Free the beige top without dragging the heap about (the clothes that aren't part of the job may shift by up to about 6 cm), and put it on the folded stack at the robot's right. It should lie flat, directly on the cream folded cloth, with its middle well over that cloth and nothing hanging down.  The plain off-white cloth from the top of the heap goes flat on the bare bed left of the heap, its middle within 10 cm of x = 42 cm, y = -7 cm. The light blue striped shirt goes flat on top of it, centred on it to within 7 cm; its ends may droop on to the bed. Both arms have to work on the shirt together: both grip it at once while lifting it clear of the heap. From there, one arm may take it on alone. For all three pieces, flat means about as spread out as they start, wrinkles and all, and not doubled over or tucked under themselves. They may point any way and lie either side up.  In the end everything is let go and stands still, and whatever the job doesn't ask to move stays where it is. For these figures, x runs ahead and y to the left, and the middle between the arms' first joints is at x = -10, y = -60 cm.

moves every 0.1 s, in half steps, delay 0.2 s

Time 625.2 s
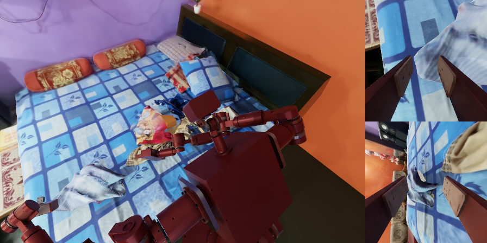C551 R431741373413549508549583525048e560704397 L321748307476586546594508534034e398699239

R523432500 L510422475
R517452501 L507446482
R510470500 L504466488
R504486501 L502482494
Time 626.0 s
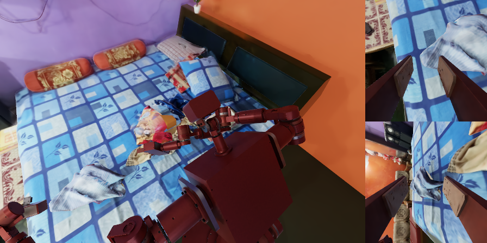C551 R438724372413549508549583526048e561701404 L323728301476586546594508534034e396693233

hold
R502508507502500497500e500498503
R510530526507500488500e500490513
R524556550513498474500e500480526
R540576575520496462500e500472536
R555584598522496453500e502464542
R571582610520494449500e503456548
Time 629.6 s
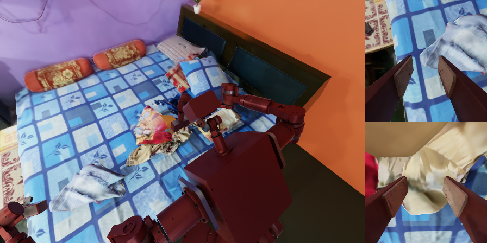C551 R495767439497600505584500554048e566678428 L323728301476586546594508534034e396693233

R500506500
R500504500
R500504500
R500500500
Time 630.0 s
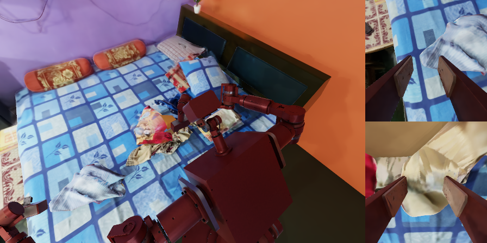C551 R495768439497600505584500554048e566678428 L323728301476586546594508534034e396693233

R500500500
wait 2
R500504500500500500486
R500506500500500500486
R500506500500500500477
R500506500500500500480
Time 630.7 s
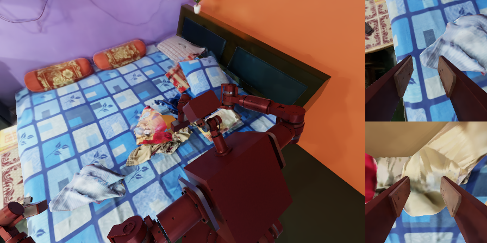C551 R494768439497600505584500554039e566678428 L323728301476586546594508534034e396693233

R500506500500500500476
R500506500500500500480
R500504500500500500492
R502502501500500500492
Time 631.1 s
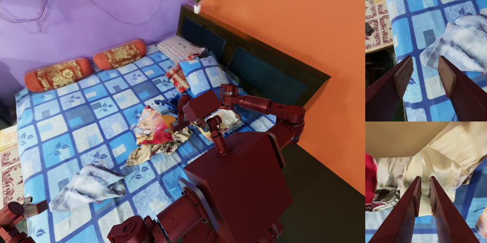C551 R494769439496600505584500554010e566679427 L323728301476586546594508534034e396693233

R502502501500500500492
hold
R501486498
R502472501
R502452501
R500434500
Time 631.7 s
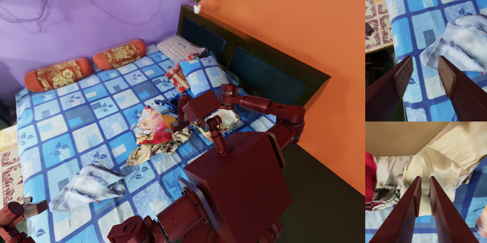C551 R494768439496600505584500554009e566678428 L323728301476586546594508534034e396693233

R499414502
R500400503
R500438503
R499484502
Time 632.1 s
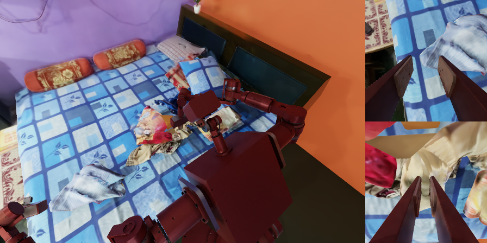C551 R494753439497600505584500554009e567671431 L323728301476586546594508534034e396693233

hold
hold
hold
hold
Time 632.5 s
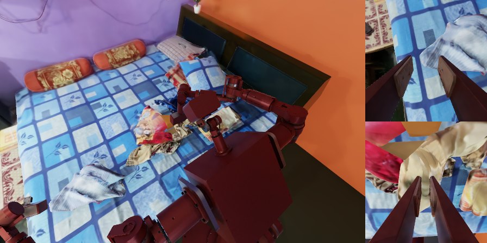C551 R494747439496600505584500554009e568668433 L323728301476586546594508534034e396693233

R506488502
R510478503497504500492
R518456509493508502492
R527438511492510504492
R534420515491512505492
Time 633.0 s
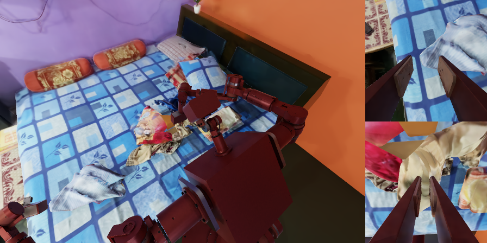C551 R496744439496600504585501553009e570666435 L323728301476586546594508534034e396693233

R539412516489514504492
R543408519491516505492
R545410521491514505492
R549410522491514505492
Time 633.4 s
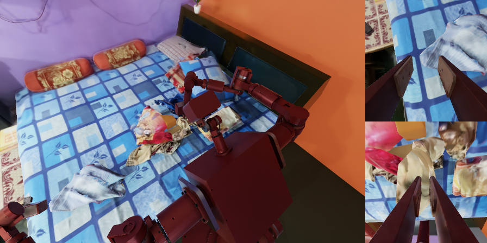C551 R503727442493600497590508544009e580660442 L323728301476586546594508534034e396693233

R549410522491516508492
R549412522491516508492
R551412520491516505492
R545422518493514505492
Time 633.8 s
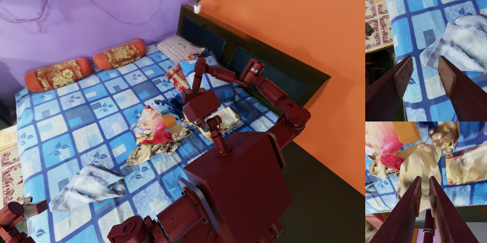C551 R514708446488599491593515532009e592652448 L323728301476586546594508534034e396693233

R537430517493512505492
R527452511495510503492
R516468505498506503492
R507486503
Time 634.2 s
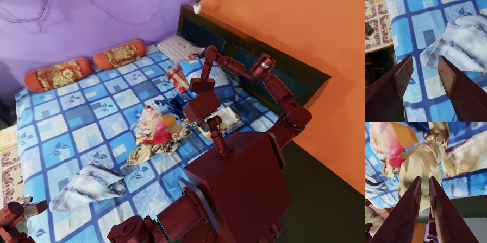C551 R522693449483598487596520522009e601646451 L323728301476586546594508534034e396693233

R502496501
hold
hold
hold
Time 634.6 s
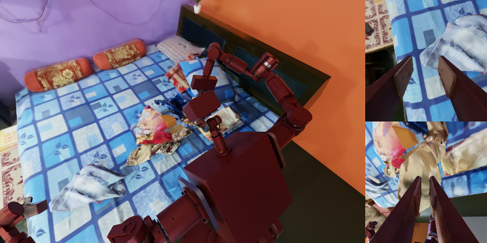C551 R524690450482597486596521520009e603644451 L323728301476586546594508534034e396693233

hold
hold
hold
R513502516e512500502
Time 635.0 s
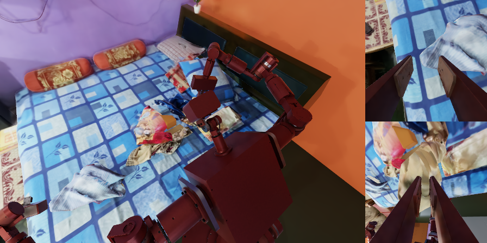C551 R524690450482597486596521520009e603644452 L323728301476586546594508534034e396693233

R553508552498506499492e548498510
R603514595498512499492e594498514
R650518620500516500492e632498511
R687522624499520502492e658498498
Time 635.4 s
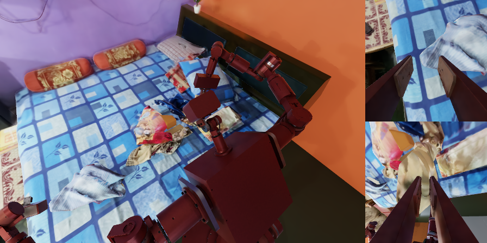C551 R532691458482597486596521518009e611644452 L323728301476586546594508534034e396693233

R710526612496520502492e666500481
R712526587496520505492e658504465
R694524558496520505492e640506456
R655520534496516505492e606504457
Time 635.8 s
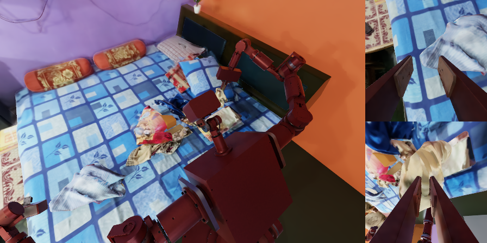C551 R572696482479597487597522506009e641644451 L323728301476586546594508534034e396693233

R594512517498510503492e564502472
R536504506e526502487
R507500501
hold
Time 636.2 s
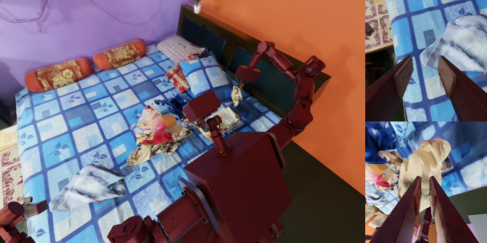C551 R599700488476596487597524496009e661645444 L323728301476586546594508534034e396693233

hold
hold
hold
hold
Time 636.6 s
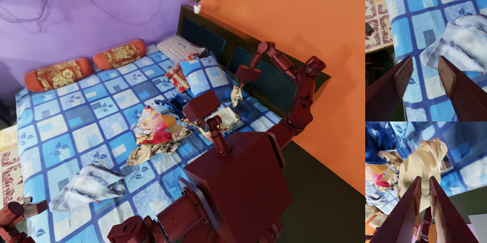C551 R600700488476596487597524496009e661645444 L323728301476586546594508534034e396693233

hold
hold
hold
hold
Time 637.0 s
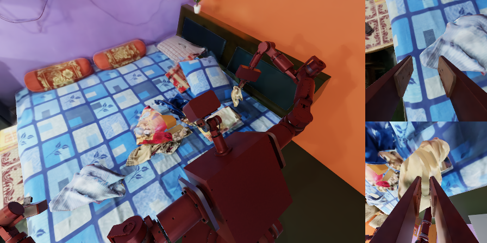C551 R600700488476596487597524496009e661645444 L323728301476586546594508534034e396693233

hold
R497512498
R492522494500500503492
R494516495
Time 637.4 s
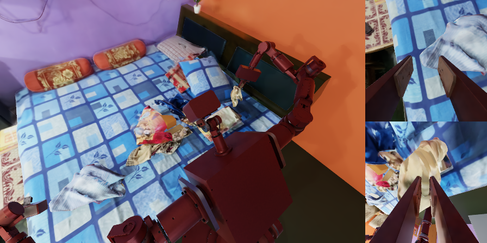C551 R599700488475596487597524496009e662645444 L323728301476586546594508534034e396693233

R494516495
R489520491
R488522490499500502492
R486522489
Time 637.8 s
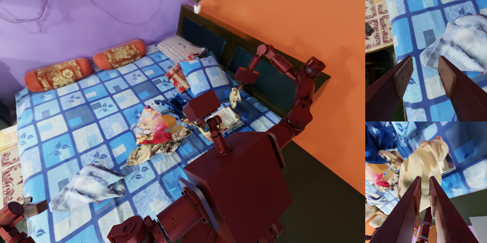C551 R597703487474596488597526497009e662646444 L323728301476586546594508534034e396693233

R486524489499500502492
R492516494
R491514493
R483516489499500502492
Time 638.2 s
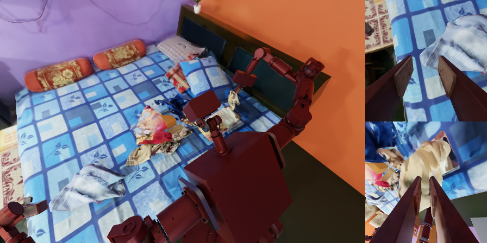C551 R595708485473595487596527497009e663648444 L323728301476586546594508534034e396693233

R483518486
R483518486
R483518486
R483518486499502502492
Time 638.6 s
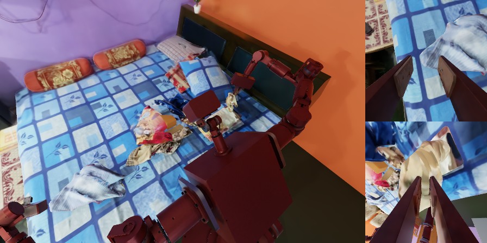C551 R592711483472595486596528496009e663649444 L323728301476586546594508534034e396693233

R483518486
R488512490
R488512490
R483514489
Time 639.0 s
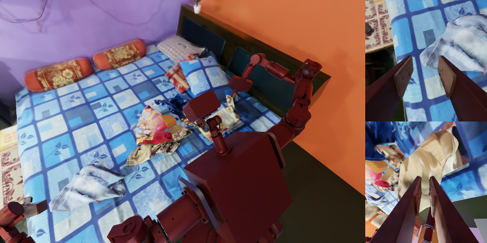C551 R588715480471595486596528495009e663650444 L323728301476586546594508534034e396693233

R480516487
R481516485
R481516485
R481514485501500498492
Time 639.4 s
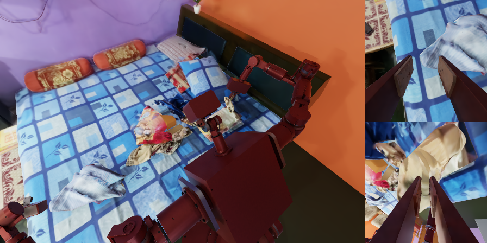C551 R585718478471595486596528495009e662651444 L323728301476586546594508534034e396693233

R481516485
R484514488
R486514489500500497492
R483516489
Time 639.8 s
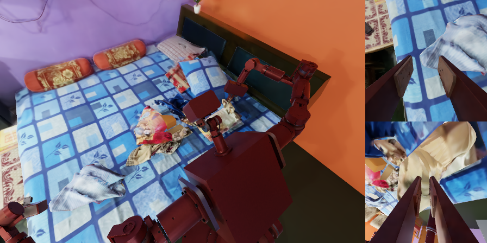C551 R580721475472595487596528496009e660652445 L323728301476586546594508534034e396693233

R482518488502500497492
R483518486
R483516486
R483516486502500497492
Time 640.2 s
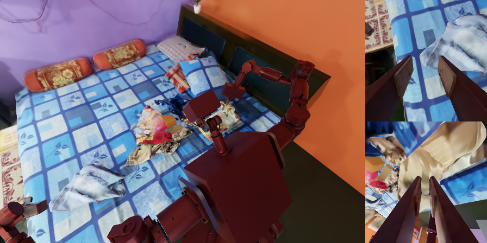C551 R577724472474596487596526496009e658652446 L323728301476586546594508534034e396693233

R483518486
R483516489
R486516489502500497492
R486518489504500495492
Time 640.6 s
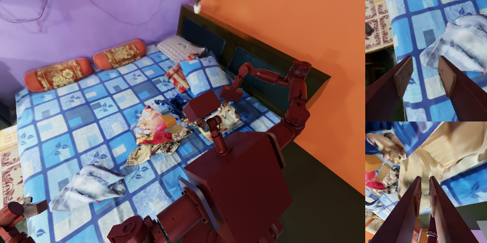C551 R573728469475596489597525496009e656653447 L323728301476586546594508534034e396693233

R484520488504498495492
R483520489504500495492
R483520489504500495492
R484520488504500495492
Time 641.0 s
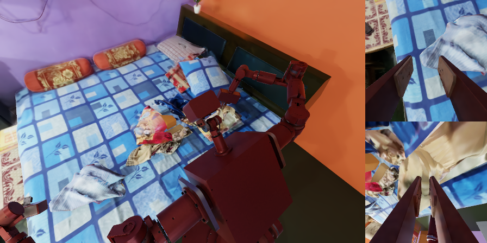C551 R570732467478597491598522497009e653654449 L323728301476586546594508534034e396693233

R484520488504500495492
R486516489
R488518490502500494492
R486520492503500493492
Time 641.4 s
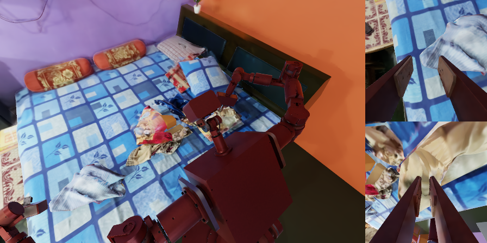C551 R567736464481598493598519497009e648655450 L323728301476586546594508534034e396693233

R485522490505498494492
R486522489505500494492
R486522489506500492492
R486522489506498492492
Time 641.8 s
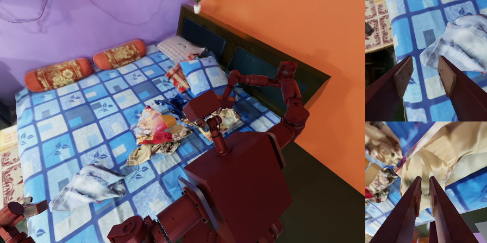C551 R564740463486599496599514498009e643656452 L323728301476586546594508534034e396693233

R488520490505500494492
R488520490505500494492
R488522490506500492492
R488524490507500491492
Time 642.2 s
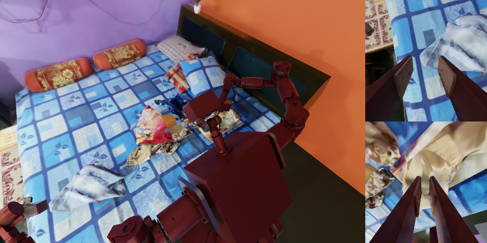C551 R561744460491600500600509498009e637658453 L323728301476586546594508534034e396693233

R488524490507498491492
R492514494
R495508496502500497514
R495510496504502495500
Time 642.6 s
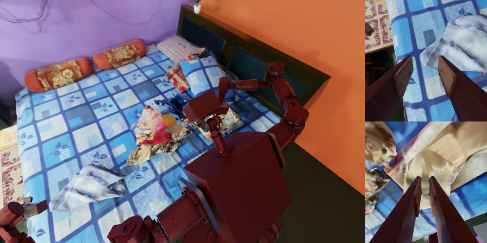C551 R558749458496600505600504499009e630659454 L323728301476586546594508534034e396693233

R497504498502500497505
R500494500
R500474500500500500509
R500458500500500500509
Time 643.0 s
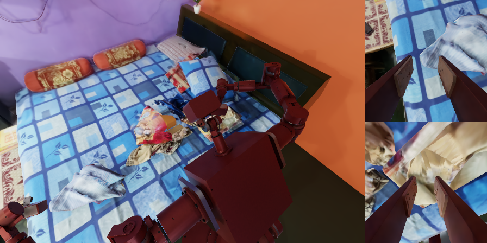C551 R557750458499600507600501499023e628659454 L323728301476586546594508534034e396693233

R499434502500500500506
R499414502
R500414500
R500420500
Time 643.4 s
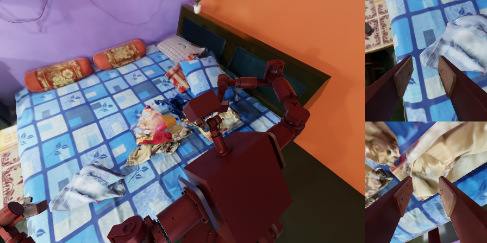C551 R558739458500600507600501499035e628655454 L323728301476586546594508534034e396693233

R499442502
R499462502
R502482501
R500494500
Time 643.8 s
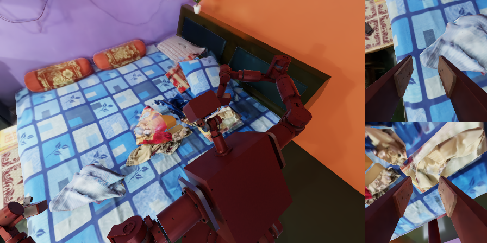C551 R558725458499600507600501499035e629648454 L323728301476586546594508534034e396693233

hold
hold
hold
hold
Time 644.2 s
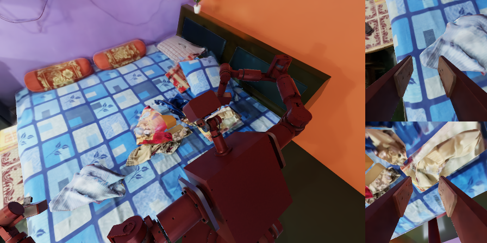C551 R558724458499600507600501499035e629647454 L323728301476586546594508534034e396693233

hold
hold
hold
hold
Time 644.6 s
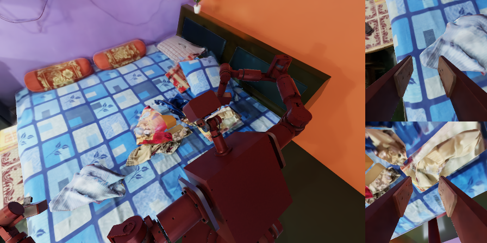C551 R558724458499600507600501499035e629647454 L323728301476586546594508534034e396693233

hold
hold
hold
hold
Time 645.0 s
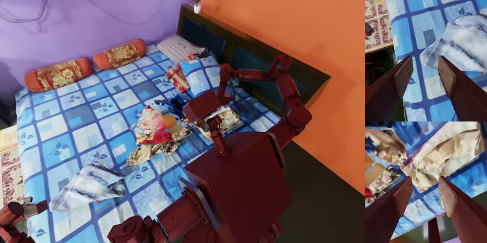C551 R558724458499600507600501499035e629647454 L323728301476586546594508534034e396693233

done
